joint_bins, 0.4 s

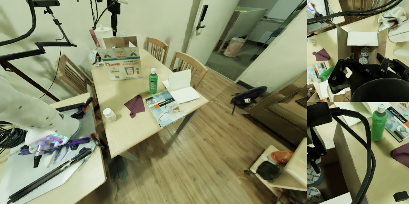R joints 18 22 18 -82 6 94 55, 500 386 331, -26 9 -96, 32 95 0, 88. Camera 342 -425 517, 32 53 -78, 86 -51 1

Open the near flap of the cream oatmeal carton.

131 136 128 139 127 125 134 254
